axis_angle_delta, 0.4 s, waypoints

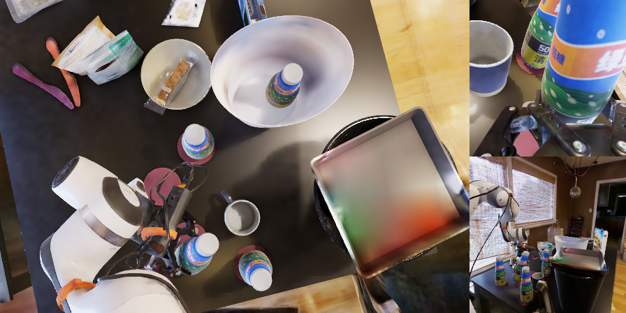R 386 31 112, -50 -61 -62, -86 38 32, 69. Camera 519 -25 1153, 8 -3 -100, -2 -100 3

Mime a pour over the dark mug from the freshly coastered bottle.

position: -2.0 -1.6 2.4; rotation: 0.71 0.67 0.22 32.2; gripper: 2.9
